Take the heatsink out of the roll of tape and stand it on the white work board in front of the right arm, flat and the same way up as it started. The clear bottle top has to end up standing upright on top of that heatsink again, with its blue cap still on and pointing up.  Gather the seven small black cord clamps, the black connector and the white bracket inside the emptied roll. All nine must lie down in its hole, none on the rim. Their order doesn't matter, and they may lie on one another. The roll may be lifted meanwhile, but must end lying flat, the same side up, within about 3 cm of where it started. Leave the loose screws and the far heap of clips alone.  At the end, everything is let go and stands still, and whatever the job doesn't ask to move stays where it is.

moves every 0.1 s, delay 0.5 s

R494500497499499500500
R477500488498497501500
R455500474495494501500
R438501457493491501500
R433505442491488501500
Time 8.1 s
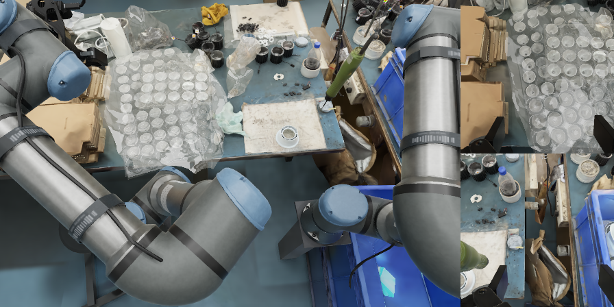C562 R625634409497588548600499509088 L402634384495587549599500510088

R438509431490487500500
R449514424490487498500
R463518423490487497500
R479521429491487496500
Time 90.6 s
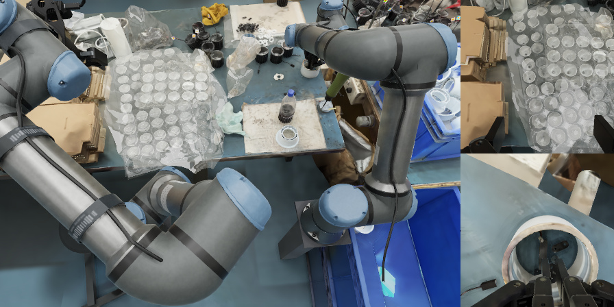C562 R587733482500600500554500416014 L402634384495587549599500510088

R502482502
R501482502
R501489501
R500494500
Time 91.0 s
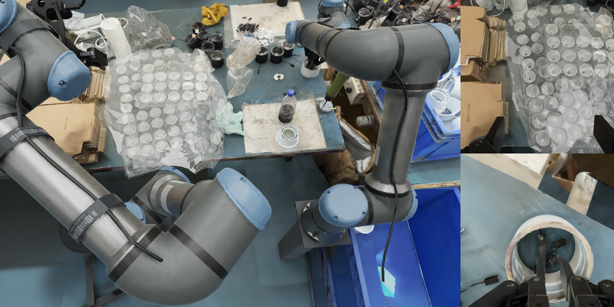C562 R587729483500600500554500416018 L402634384495587549599500510088

hold
hold
hold
hold
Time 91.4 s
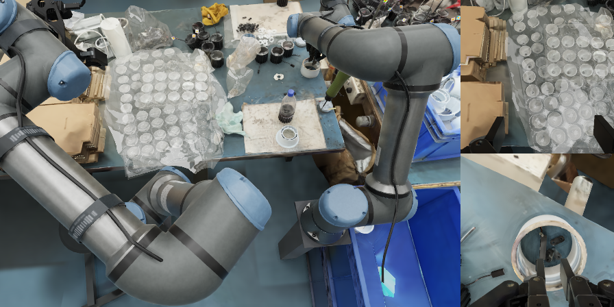C562 R587723483500600500554500416018 L402634384495587549599500510088

hold
hold
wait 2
R495502495500499500500
R481506480500494500500
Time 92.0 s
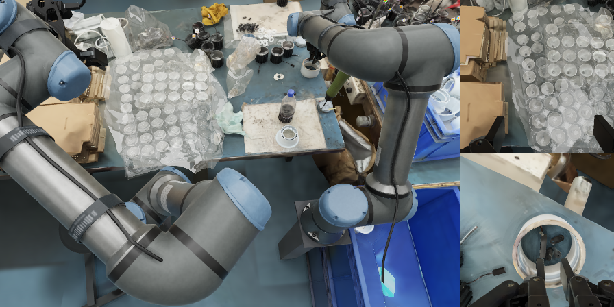C562 R587723483500600500554500416018 L402634384495587549599500510088

R465510460500489500500
R455513442500485500500
R457514436500484500500
R465513441501485500500
R478509459501490500500
R490504481500496500500
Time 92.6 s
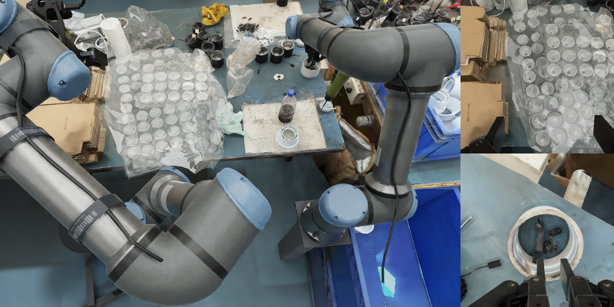C562 R584724479500600500558500418018 L402634384495587549599500510088

R498501496
hold
hold
hold
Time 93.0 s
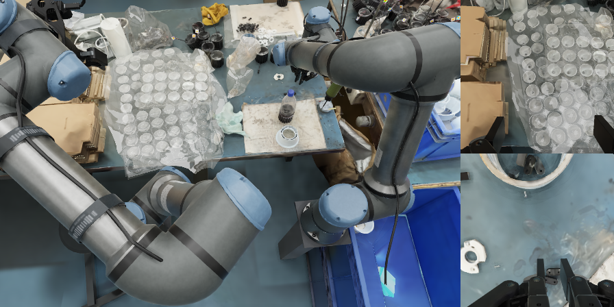C562 R570729457500600500572500431018 L402634384495587549599500510088

R499507500500500500511
R499513500500500500511
R500517499500501500510
R500516499
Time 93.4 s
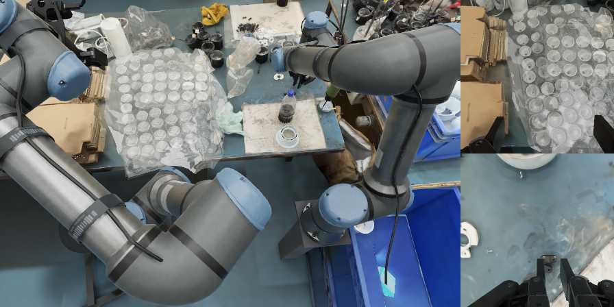C562 R568729454500600500573500432018 L402634384495587549599500510088

R500514499
R500513499
R500512499
R500512499
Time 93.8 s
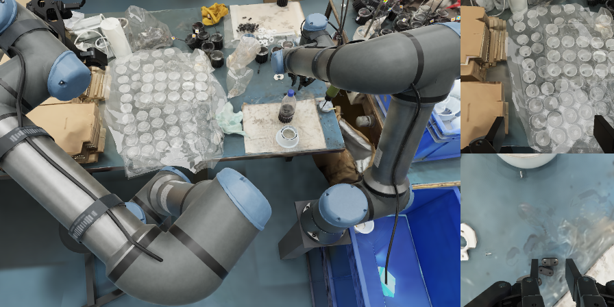C562 R568732454500600500573500432029 L402634384495587549599500510088

R499509499
R499505499
hold
R500501500500500500490
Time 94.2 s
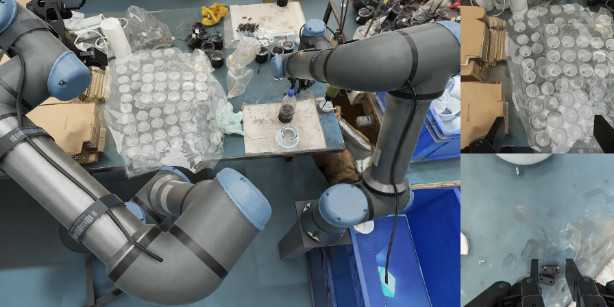C562 R568737454500600500573500432029 L402634384495587549599500510088

R500501500500500500490
R500501500500500500491
hold
hold
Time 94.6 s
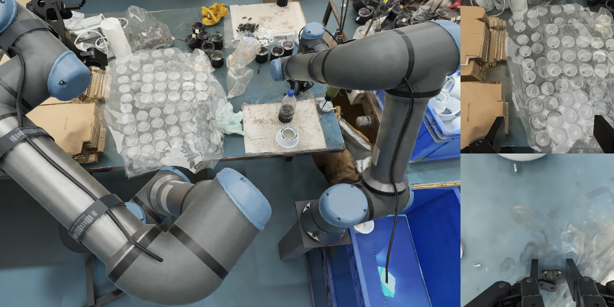C562 R568739454500600500573500431029 L402634384495587549599500510088

hold
hold
hold
hold
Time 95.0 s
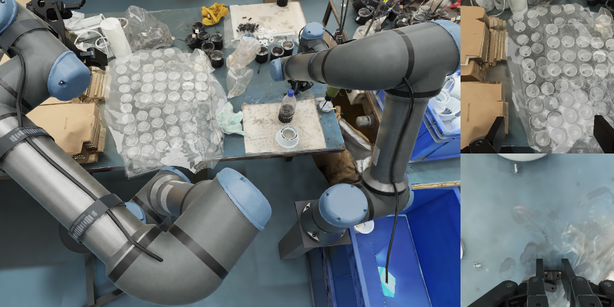C562 R568739454500600500573500431020 L402634384495587549599500510088

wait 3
R500495499
R500489499
R500483500
R500481502
R500481502
R500487501
R500493501
R500497501
R500498501
R500498501
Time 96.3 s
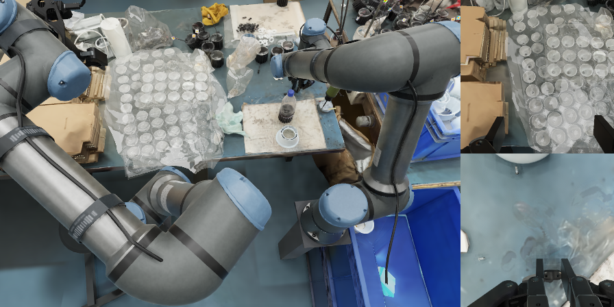C562 R568734453500600499573500431020 L402634384495587549599500510088

R500498501
hold
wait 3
R503497508500501500500
R513491527500504500500
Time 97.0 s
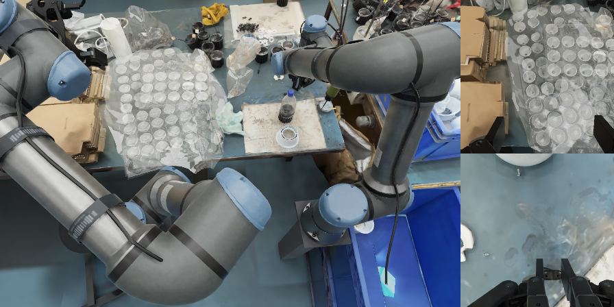C562 R568732454500600500573500432020 L402634384495587549599500510088

R528483551500507500500
R542478565500509500500
R549476566500509500500
R547479555499508500500
R534486535499506500500
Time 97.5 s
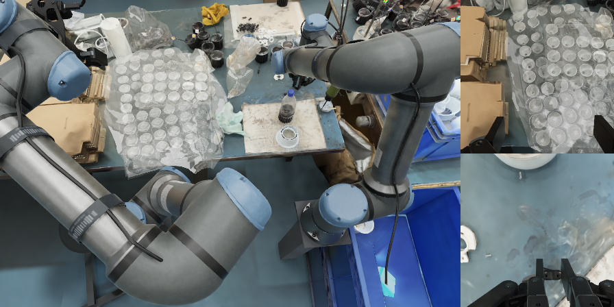C562 R569731456500600500572500431020 L402634384495587549599500510088

R517495515499503500500
R504501503
R500503500
R500503500
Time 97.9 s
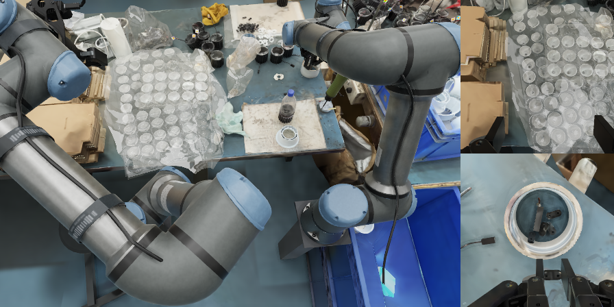C562 R586721481500600501563501423020 L402634384495587549599500510088

R500503499
hold
hold
hold
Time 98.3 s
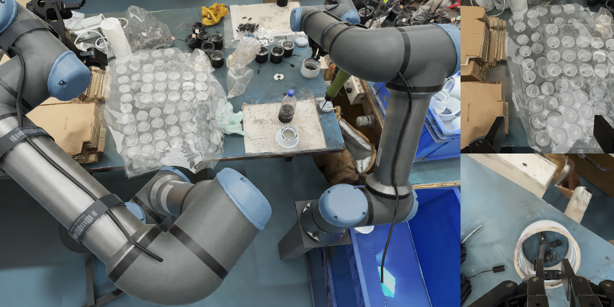C562 R590719485500600500561500421020 L402634384495587549599500510088

hold
R500506500
R500512500
R500517500
R500517500
R500515500
R500515500
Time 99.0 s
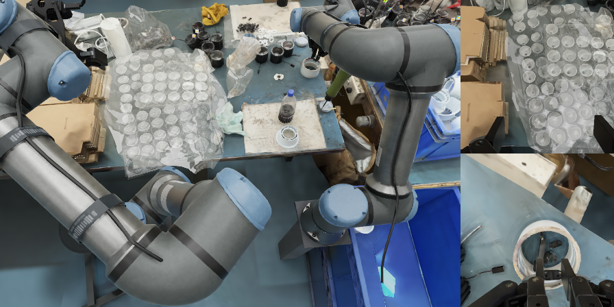C562 R590720485500600500561500421020 L402634384495587549599500510088

R500516499
R500517499
R500516500
R500515500
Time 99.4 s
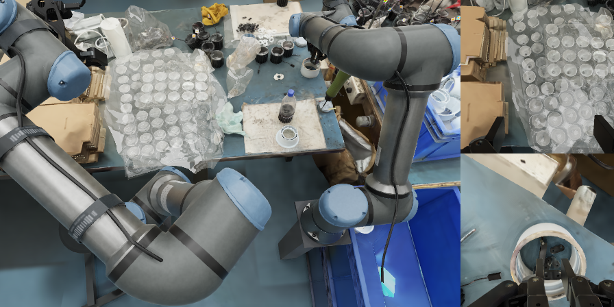C562 R590726485500600500561500421020 L402634384495587549599500510088

R500509500
R500503499500500500510
R500498500500500500510
R499492500500500500509
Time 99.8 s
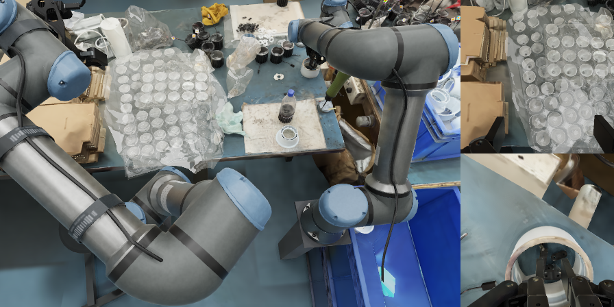C562 R590731485500600500561500421020 L402634384495587549599500510088

R499486500
R498481501
R498481501
R498481501
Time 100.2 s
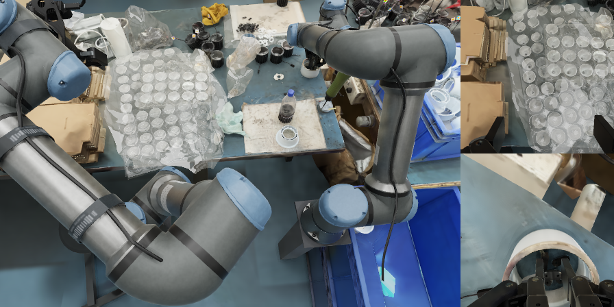C562 R590734485500600500561500421025 L402634384495587549599500510088

R499481501
R498480501
R498484501
R499490500
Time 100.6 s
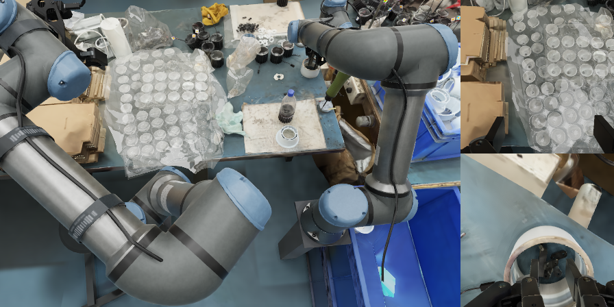C562 R590730484500600499561500421029 L402634384495587549599500510088

R500495500
R500497500
R499497500
R499498500
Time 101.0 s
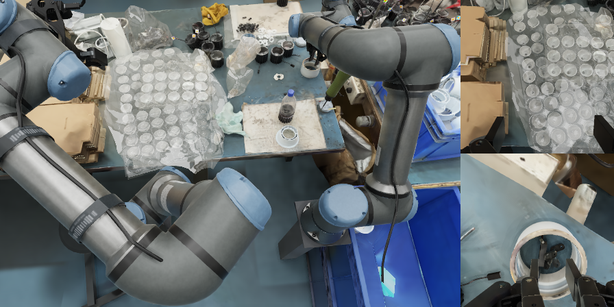C562 R589725484500600499561500421029 L402634384495587549599500510088

hold
hold
hold
R493501494
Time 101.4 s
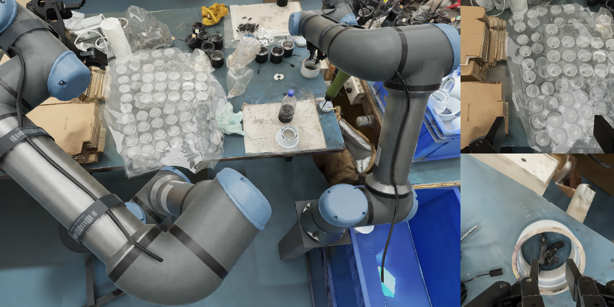C562 R589723484500600500561500421029 L402634384495587549599500510088

R476504478500503500500
R455509455500507500500
R444512436500510499500
R446514427500510499500
R457513433501508500500
R473510453501505500500
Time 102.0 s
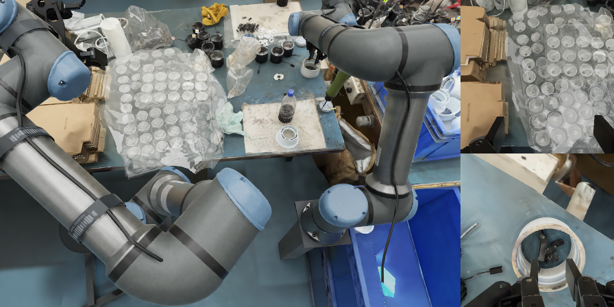C562 R587723483500600500561500421029 L402634384495587549599500510088

R488505478
R498501495
hold
hold
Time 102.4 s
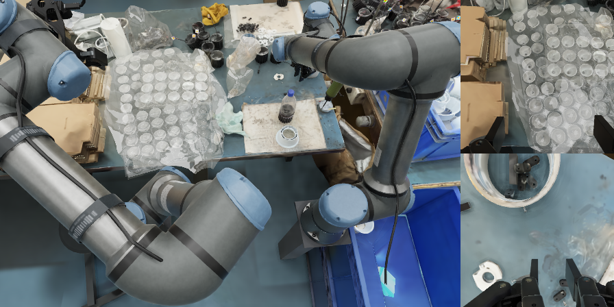C562 R569728460501600500552499414029 L402634384495587549599500510088

hold
R500506500
R500512500500501500500
R500517500
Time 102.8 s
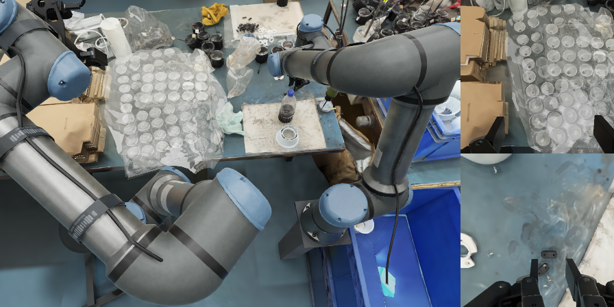C562 R564729451500600500549500413029 L402634384495587549599500510088

R501517500
R501515499499501500500
R501514499
R500513499
R500513499
R500510499
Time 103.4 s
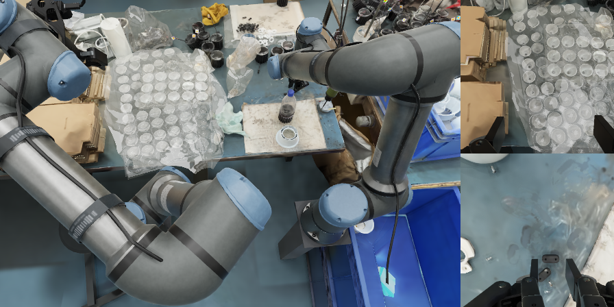C562 R564734451500600501548500412029 L402634384495587549599500510088

R500506499
R500503499
R500502499500500500490
R500502499500500500490
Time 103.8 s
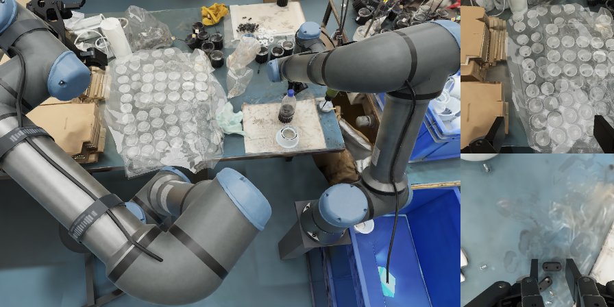C562 R564737451500600500548500412029 L402634384495587549599500510088

R500502500500500500491
hold
hold
hold
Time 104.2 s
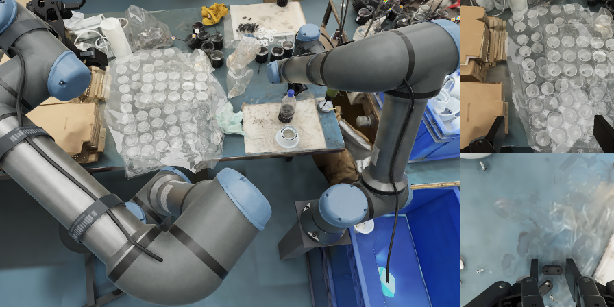C562 R564739451500600500548500412029 L402634384495587549599500510088

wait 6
R500495500
R500489500
R500483500
R499481501
R499482501
R499488501
R500494501
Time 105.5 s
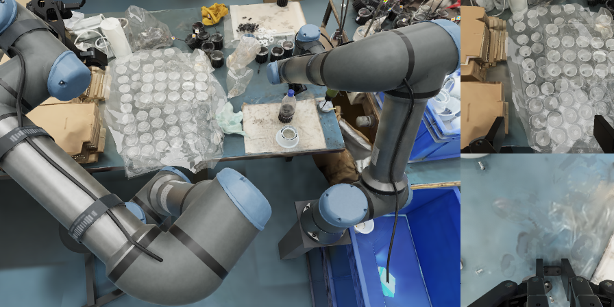C562 R564739451501600500548500412020 L402634384495587549599500510088

R500498500
hold
hold
hold
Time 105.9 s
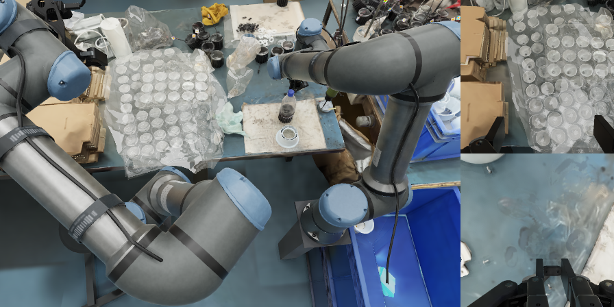C562 R564733451501600500548499412020 L402634384495587549599500510088

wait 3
R501498505
R507495517500496500500
R516490533500491500500
R526487546499486500500
R534484554499483500500
R540483555500482500500
R542483551500482500500
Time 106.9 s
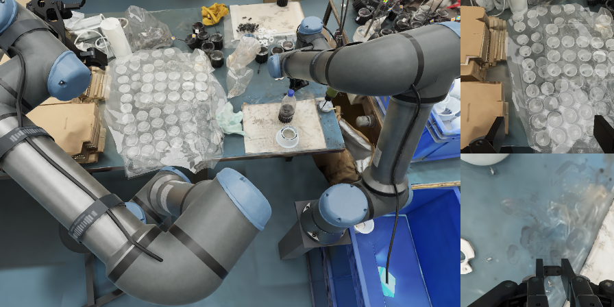C562 R565731453500600500549500413020 L402634384495587549599500510088

R541485544500484500500
R535489534499487500500
R524494520500492500500
R511498509500497500500
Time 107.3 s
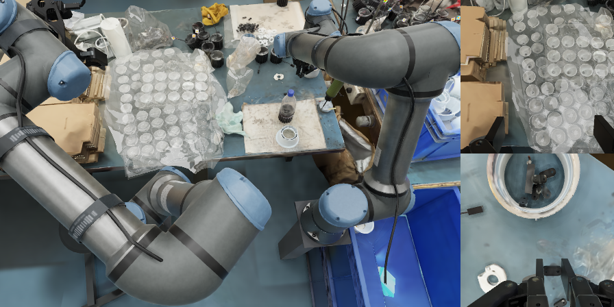C562 R574726469500600500563500422020 L402634384495587549599500510088

R503501502
hold
hold
hold
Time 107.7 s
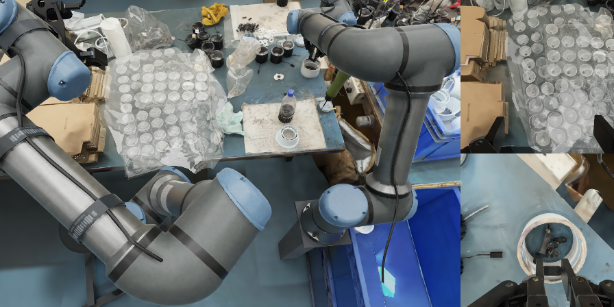C562 R588720485500600500577500436020 L402634384495587549599500510088

hold
hold
hold
hold
R500506500
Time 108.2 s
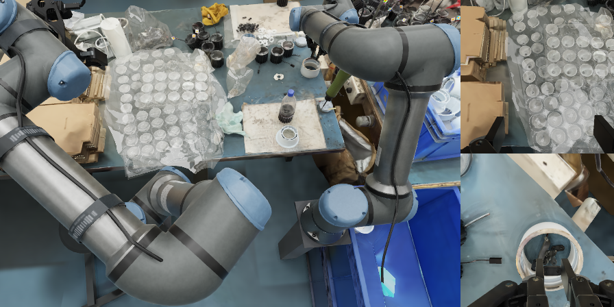C562 R589719486500600500578500437020 L402634384495587549599500510088

R500512500
R500517499
R500517499
R500515499
R500515500
R500516499
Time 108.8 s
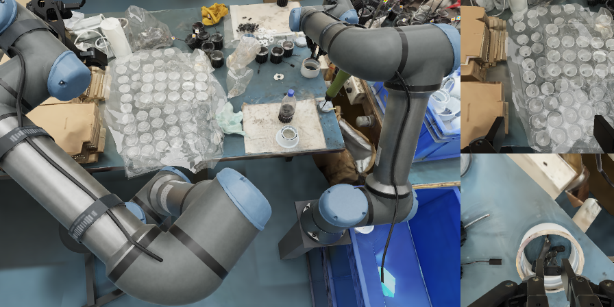C562 R589721486500600501578500437020 L402634384495587549599500510088

R500517499
R500517499
R500515500
R500508499499500500510
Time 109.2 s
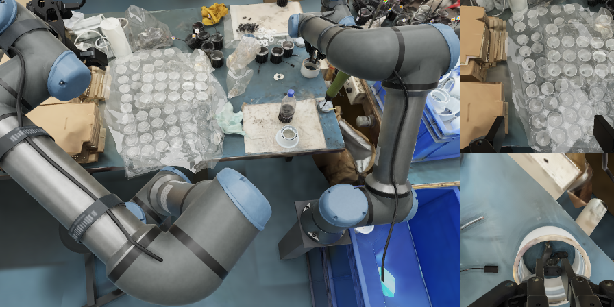C562 R589726486500600501578500437020 L402634384495587549599500510088

R500502499499500500510
R500493498499500500509
R499488499
R499483498
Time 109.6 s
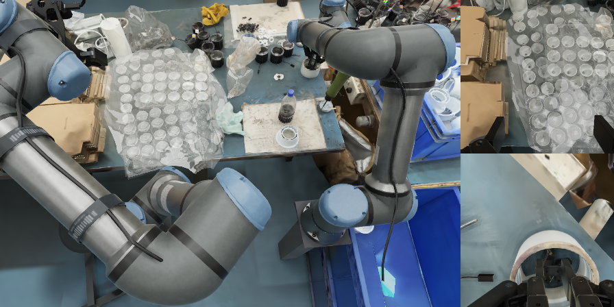C562 R589732487500600501578500437020 L402634384495587549599500510088

R499481499
R498481499
R498481499
R498481499
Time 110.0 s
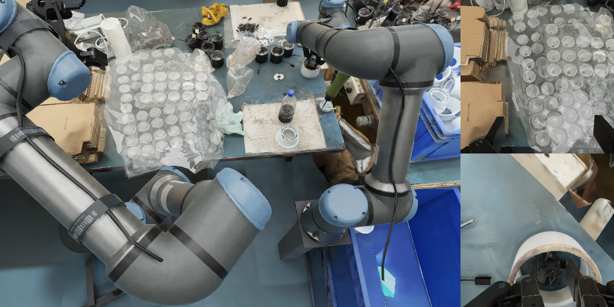C562 R589733486500600499578500437030 L402634384495587549599500510088

R498486499
R498492500
R498497500
R499498500
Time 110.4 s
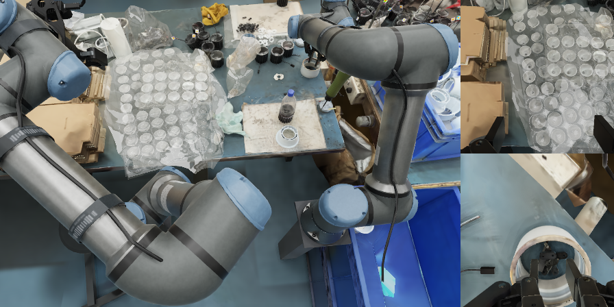C562 R589727486500600499578499437030 L402634384495587549599500510088

R499498500
hold
hold
hold
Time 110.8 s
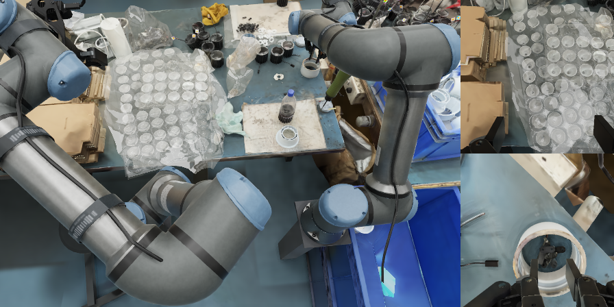C562 R589723486500600499578499437030 L402634384495587549599500510088

hold
R491501494500497500500
R470505477500491500500
R445509454501483500500
R431513434501477500500
R433514425500475500500
R447514429500478500500
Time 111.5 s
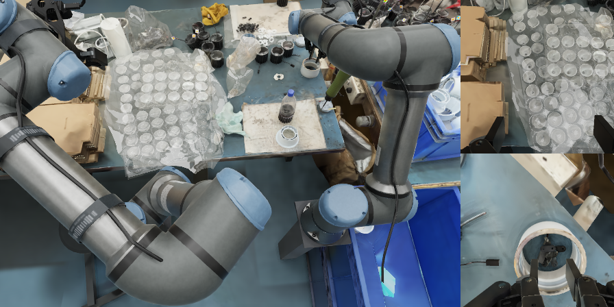C562 R589723485500600499578500437030 L402634384495587549599500510088

R467510450500485500500
R486505476500493500500
R497502495
hold
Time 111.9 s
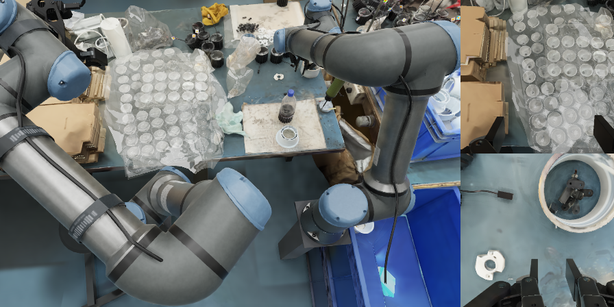C562 R569726467500600500590500456030 L402634384495587549599500510088

hold
hold
R501507500
R500513500
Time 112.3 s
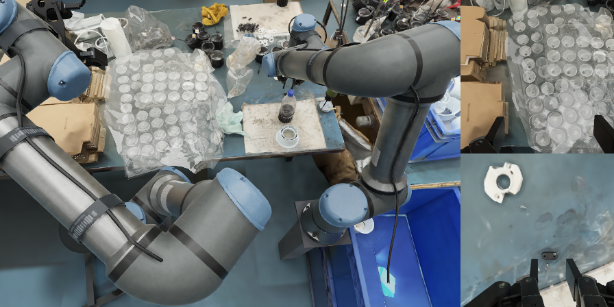C562 R558729451500600500596500472030 L402634384495587549599500510088

R500517500
R501517499
R501515499
R501514499
R500512499
R500512499
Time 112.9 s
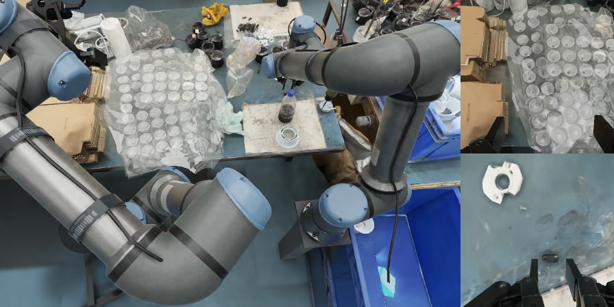C562 R558732451500600500596500472030 L402634384495587549599500510088

R500509499
R500505500
R500502500
R500501500500499500490
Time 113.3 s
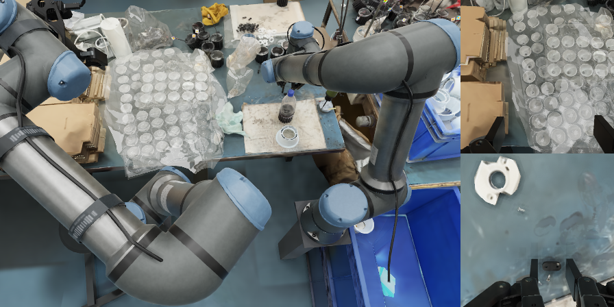C562 R558737451500600500596500472030 L402634384495587549599500510088

R501502499500499500490
R501501499500500500490
R501501499
hold
